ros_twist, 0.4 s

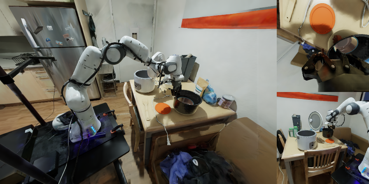R 700 -231 172, 2 -30 -95, 98 20 -4, 53. Camera 65 -611 675, 44 70 -56, 85 -53 0

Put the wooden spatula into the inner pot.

twist: {linear: {x: -0.213, y: 0.144, z: -0.068}, angular: {x: 0.34, y: -0.09, z: -0.87}}
gripper: {position: 0.052}
